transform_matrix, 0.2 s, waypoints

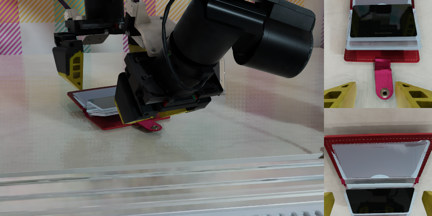R 263 51 47, -9 -4 -100, 39 -92 0, 92. L 145 7 30, 65 29 -71, 39 -92 -1, 40. Camera -373 65 197, 94 -14 -30, -14 -99 0
right matrix: 0.917 0.389 -0.086 0.263 0.388 -0.921 -0.036 0.051 -0.093 0.000 -0.996 0.047; gripper: 0.092
left matrix: 0.653 0.393 0.647 0.145 0.270 -0.919 0.286 0.007 0.707 -0.013 -0.707 0.030; gripper: 0.040

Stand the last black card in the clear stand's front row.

right matrix: 0.909 0.405 -0.100 0.261 0.403 -0.914 -0.043 0.047 -0.109 -0.001 -0.994 0.039; gripper: 0.093
left matrix: 0.649 0.423 0.632 0.151 0.297 -0.906 0.301 0.002 0.700 -0.007 -0.714 0.022
